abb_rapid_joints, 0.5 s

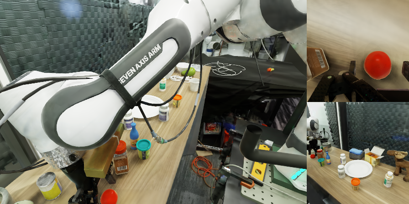R joints 21 50 27 -79 -14 105 26, 472 437 32, -31 -14 -94, -39 92 -1, 71. Camera 246 588 470, 43 -74 -52, -86 -50 0
MoveAbsJ [21.1,49.5,26.9,-79.1,-14.2,104.9,26.1], vmax, fine, tool0;
g_MoveTo 70.9;

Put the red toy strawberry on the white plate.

MoveAbsJ [21.3,49.9,26.6,-79.7,-14.4,106.0,26.2], vmax, fine, tool0;
g_MoveTo 71.0;
